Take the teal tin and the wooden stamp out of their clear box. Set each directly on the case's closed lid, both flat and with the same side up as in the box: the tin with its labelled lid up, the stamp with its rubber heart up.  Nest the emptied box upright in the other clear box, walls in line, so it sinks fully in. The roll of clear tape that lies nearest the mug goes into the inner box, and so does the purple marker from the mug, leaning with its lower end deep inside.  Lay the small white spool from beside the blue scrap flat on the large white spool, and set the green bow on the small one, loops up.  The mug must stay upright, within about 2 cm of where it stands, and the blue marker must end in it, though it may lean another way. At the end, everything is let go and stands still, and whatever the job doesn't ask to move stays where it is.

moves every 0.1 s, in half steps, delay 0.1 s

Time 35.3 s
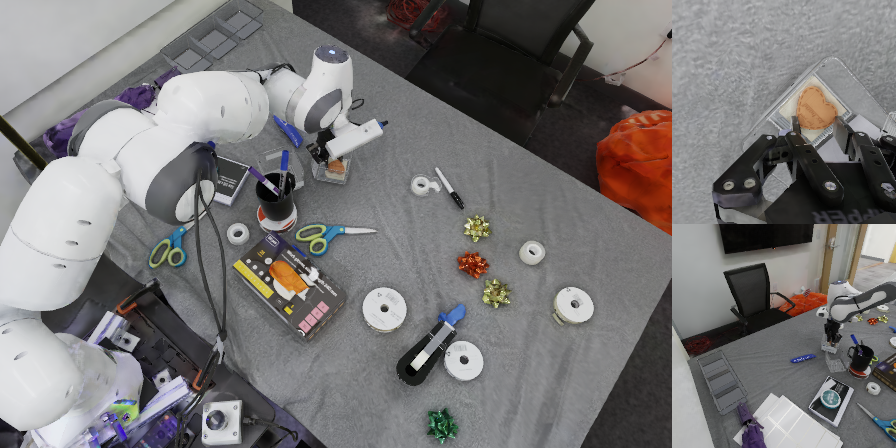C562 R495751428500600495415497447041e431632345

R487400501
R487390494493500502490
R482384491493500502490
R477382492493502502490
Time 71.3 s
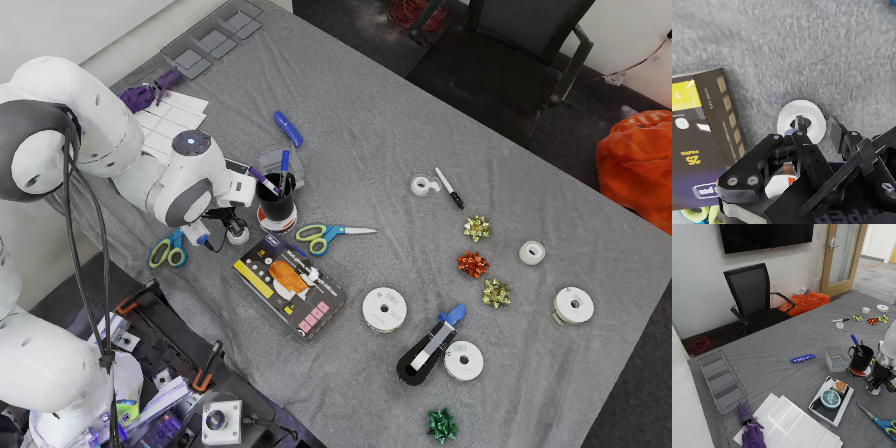C562 R433755380501600500439501579031e403595329

R503516511
R502516507
R499512502
hold
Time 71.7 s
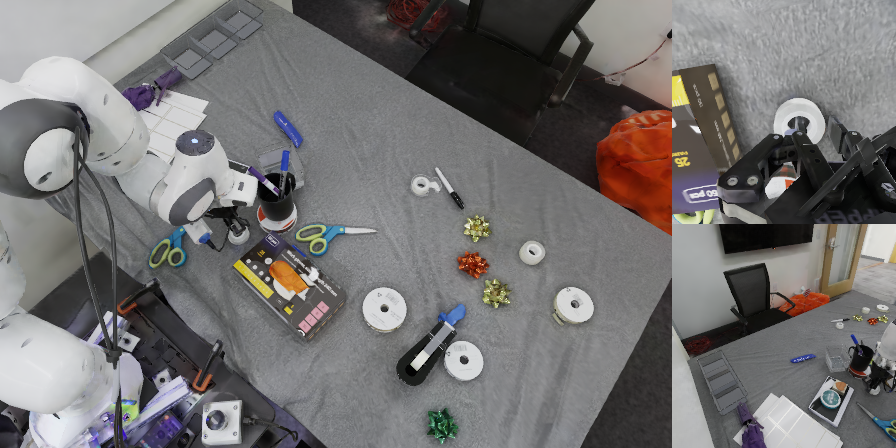C562 R434758381501600500440501580031e404596331

R502492501
R500486500
R501486498
R499488498
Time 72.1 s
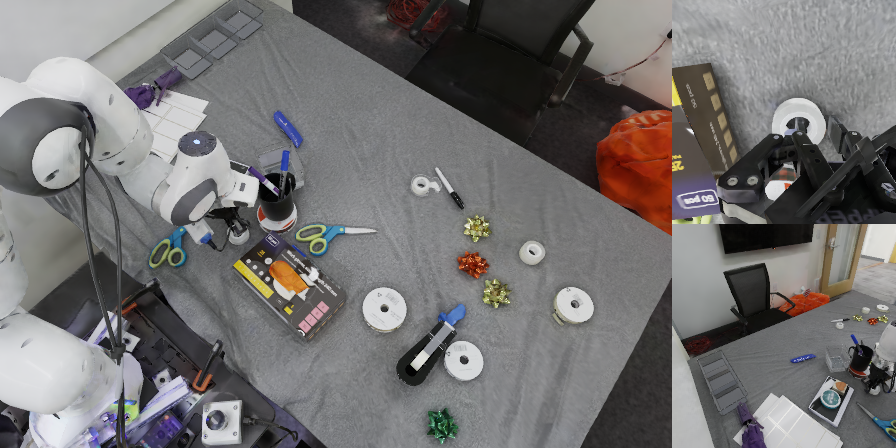C562 R434759382501600500440501580031e404598332

R499488496
R499490496
R498492493
R496494491
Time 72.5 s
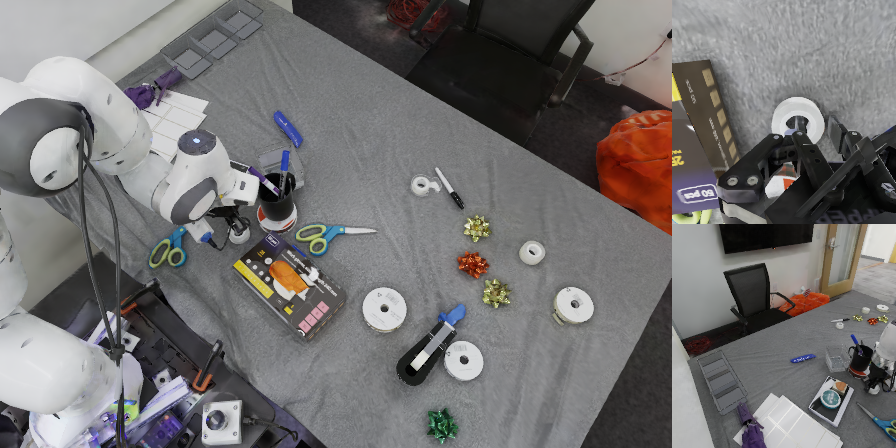C562 R434758383501600500440500580031e404597332

R496496491
R496498493
R497500495
hold
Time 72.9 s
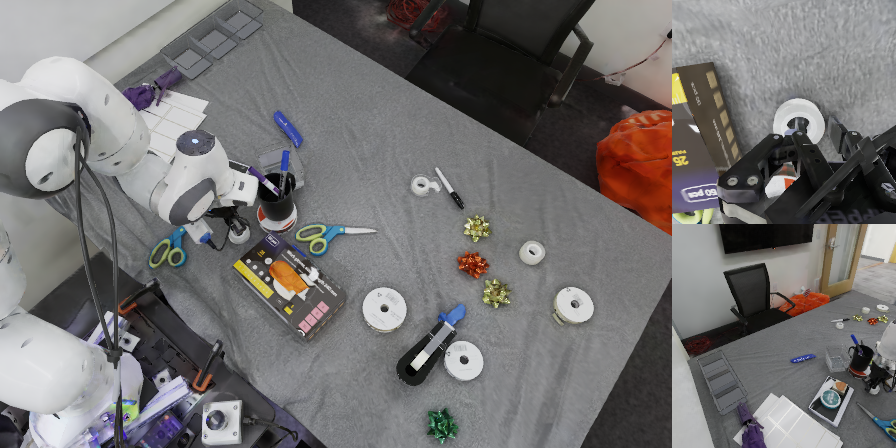C562 R434758382501600500439500580031e404596331

hold
hold
hold
R500500500499500502470
R500500500499500502470
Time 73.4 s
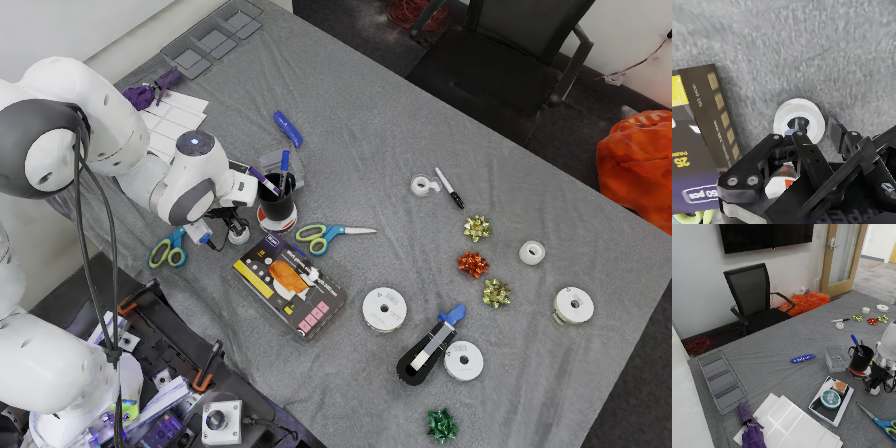C562 R434758381501600500439500580029e404596331

R500500500499500502473
R499502502499500502481
R499500502500500500482
R499500502500500500482
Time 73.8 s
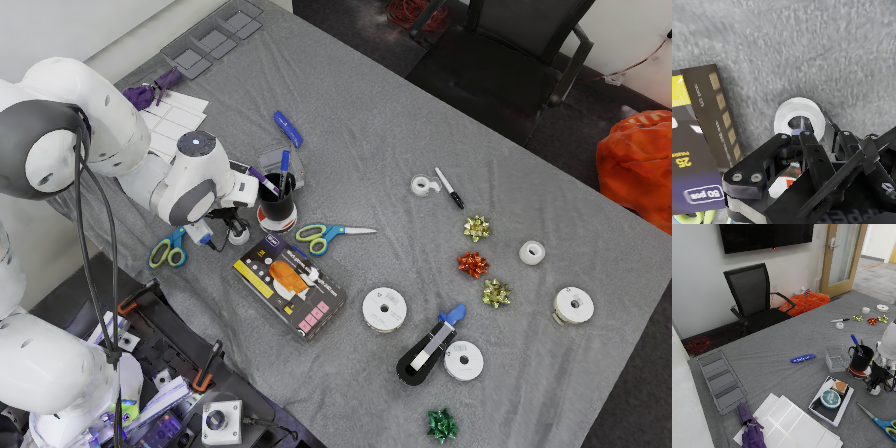C562 R434758381500600500439500580019e404596330

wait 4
R499476502
R499450502
R493432525
R487424548501504498490
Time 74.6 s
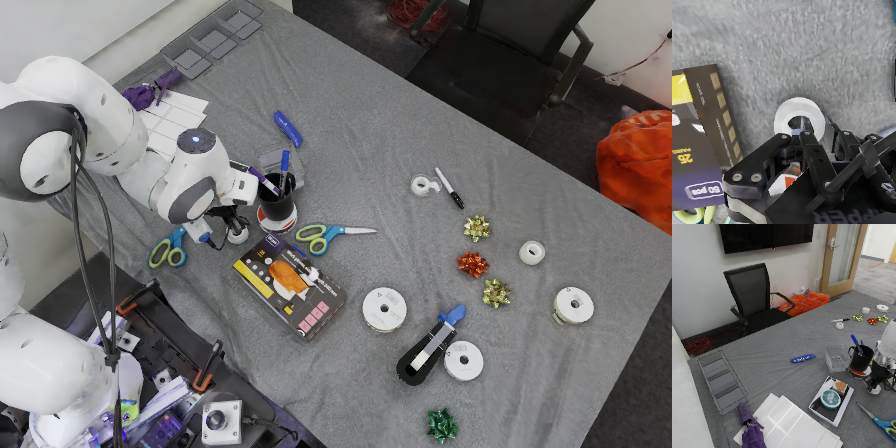C562 R434755382499600500439500579019e403595329

R480430567499518498490
R479442579499534498490
R486464558499530498490
R490472559497532495490
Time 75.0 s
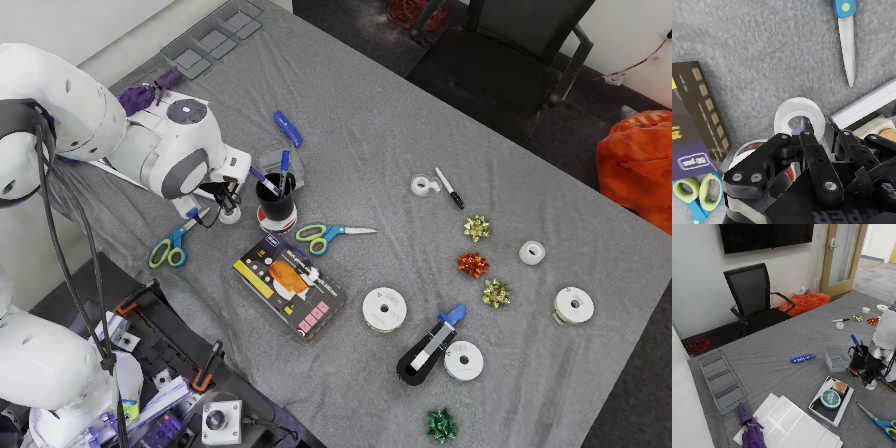C562 R430744391498600501446498584019e398591324

R493476564497534495490
R493474573497534495490
R494470583497536495490
R497470586497540495490
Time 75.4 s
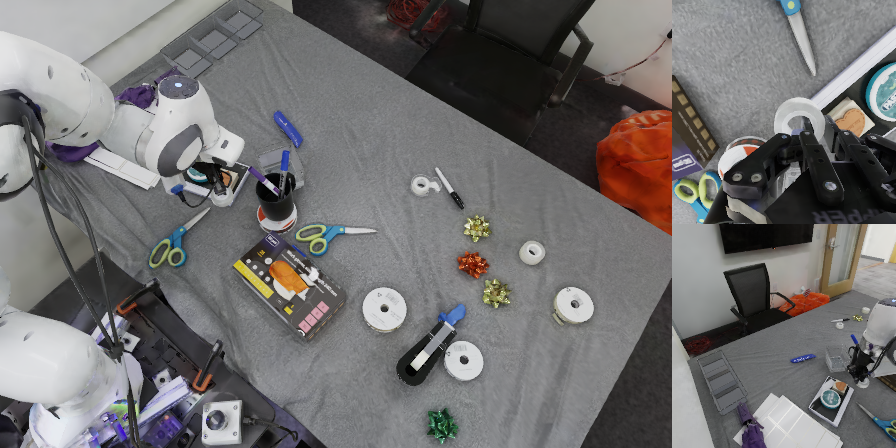C562 R426739400498600501460498592019e396591325

R503478580497536495490
R518478577497540495490
R533480579495546495490
R557478571495550495490
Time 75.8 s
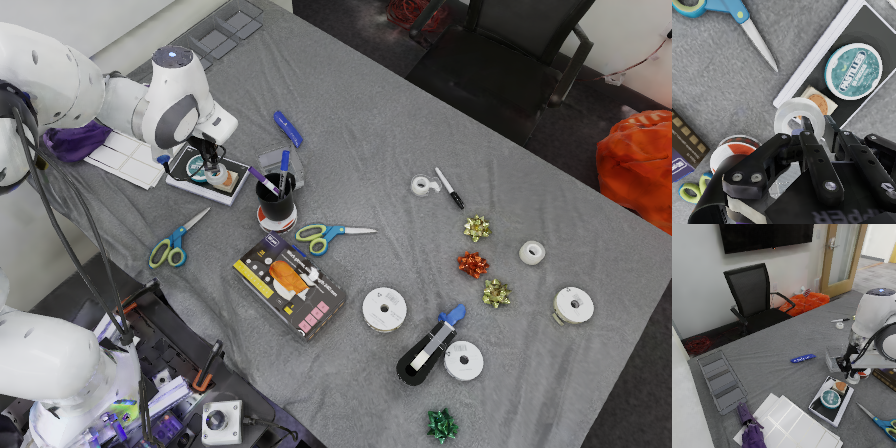C562 R424732411497600501478498598019e394591326

R575478566495552495490
R566492547495540495490
R575498530497538495490
R582500520497538495490
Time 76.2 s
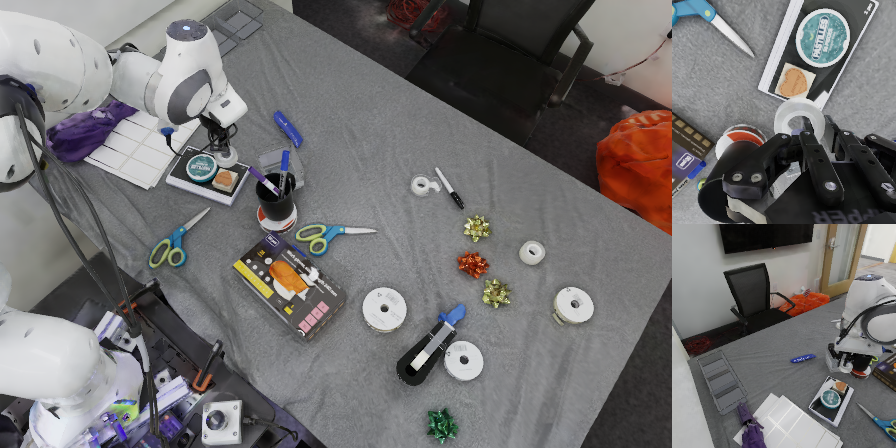C562 R432725419498600501500499600019e395593328

R588500513497538497490
R597498510497540497490
R599500508497542497490
R589504507497538497490
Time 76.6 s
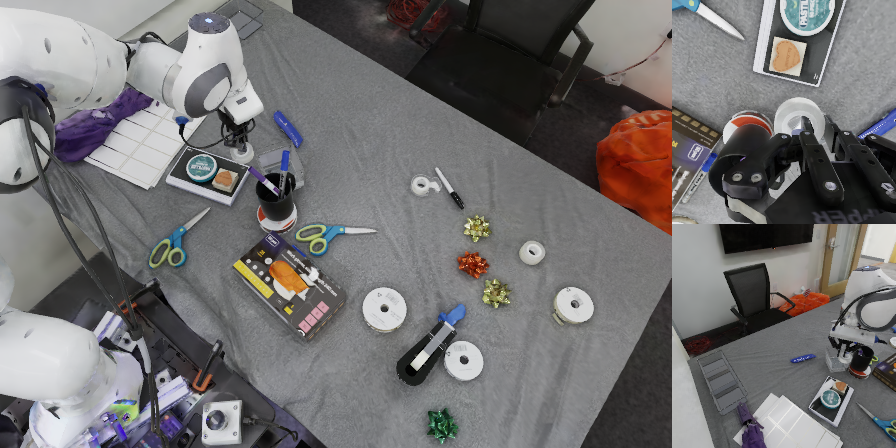C562 R444722419499600501517500598019e397594330

R578510509499532498490
R568514510499526498490
R559516510497522497490
R551516510497520497490
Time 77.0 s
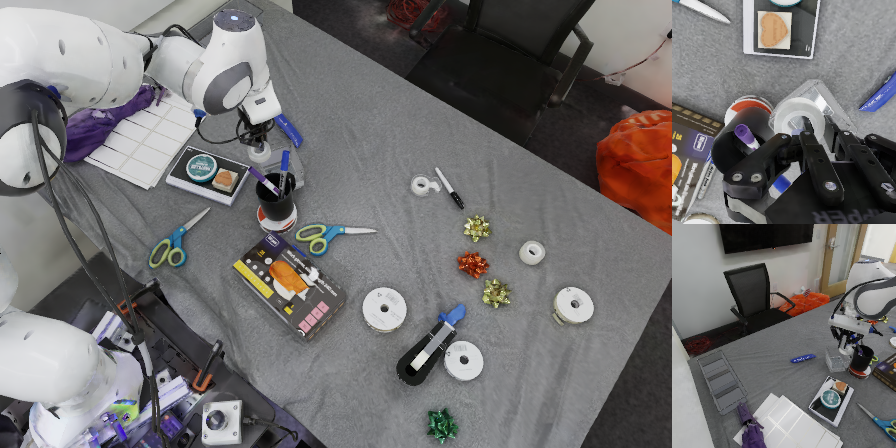C562 R454721418498600501531500595019e400595331

R539518510497516497490
R530524510497510497490
R525530509497508497490
R523536508497506495490
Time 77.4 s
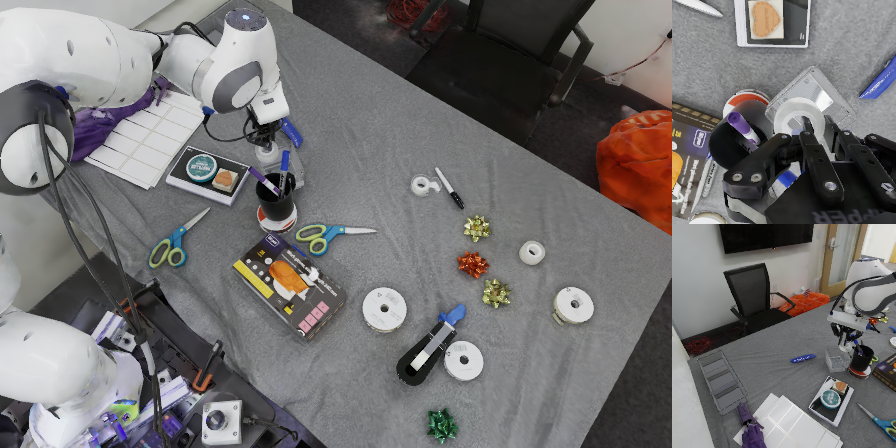C562 R458721419498600501536500593019e401596332

R525538509499506496490
R525538509499506496490
R528536512499504496490
R525530513501504496490
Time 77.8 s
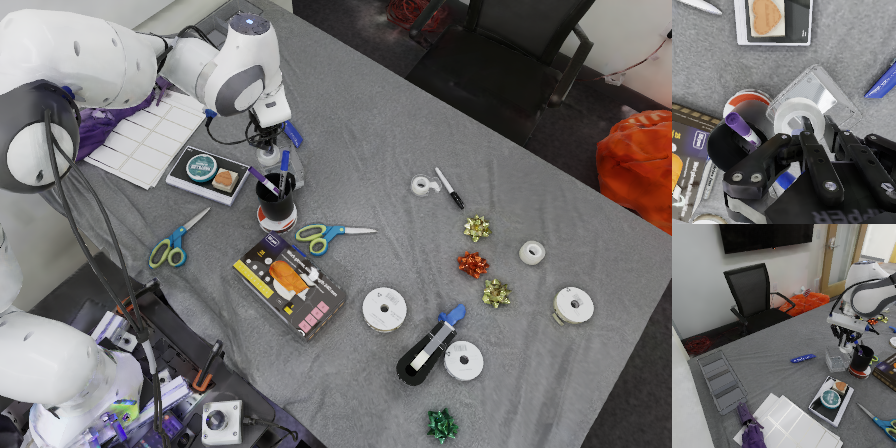C562 R459723418498600499537501593019e402597333

R523526514502504494490
R521522514
R519520515
R519520515
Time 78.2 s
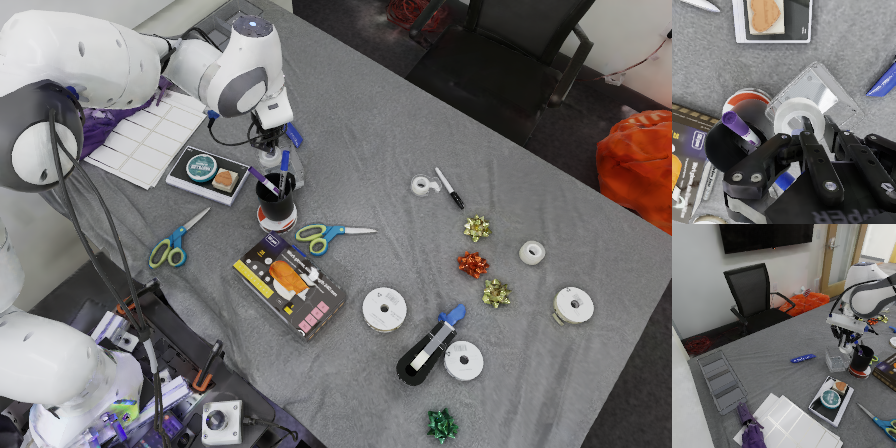C562 R460724418498600499537502593019e402598334

R519520515
R517520513
R512516508
R509508505
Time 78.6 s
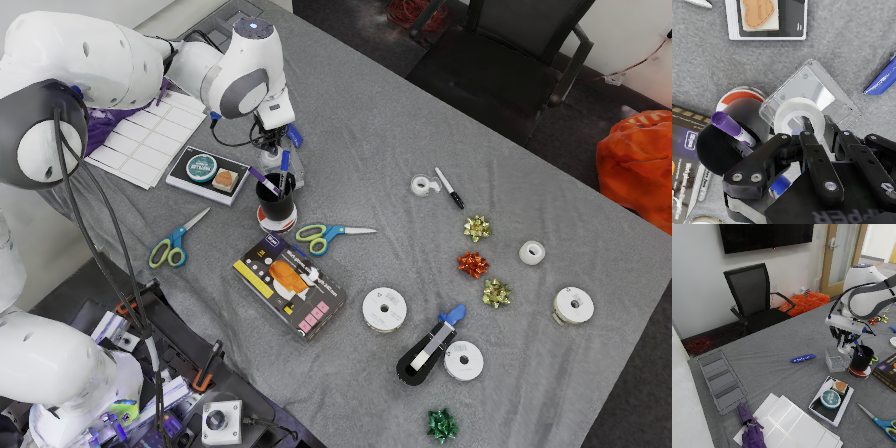C562 R461726419499600500538501593019e403599335

R503500503
R500496500
R498494499
R497496497
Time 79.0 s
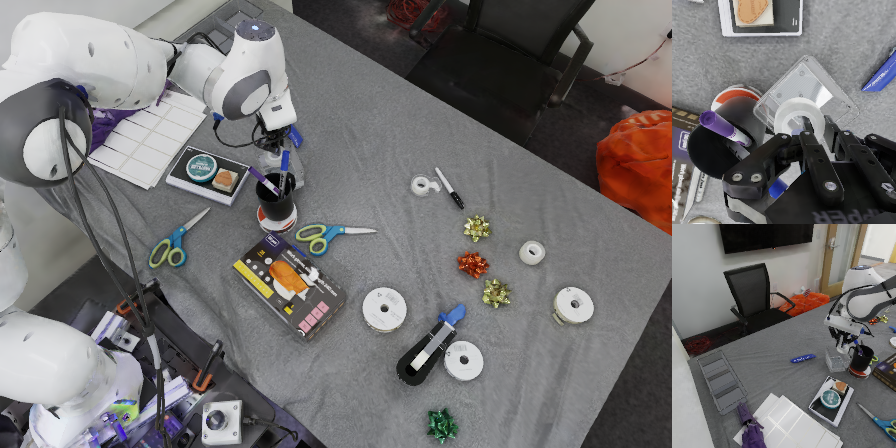C562 R463727420500600500539500592019e403601337

R495496497
R495498497
R495498497
R497498495
R497498495
